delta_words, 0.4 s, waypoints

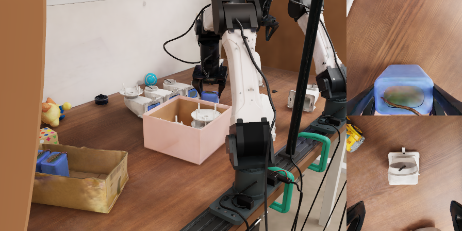R 333 283 1421, -5 99 16, 95 0 32, 92. L 117 394 1086, 7 95 29, 97 1 -25, 57. Camera 480, 0 40 92, 100 1 0

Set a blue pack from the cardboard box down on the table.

R tipaway 0 open 1 L right 6 up 1 away 2 tipaway 1 cw 1 tipright 1 close 42
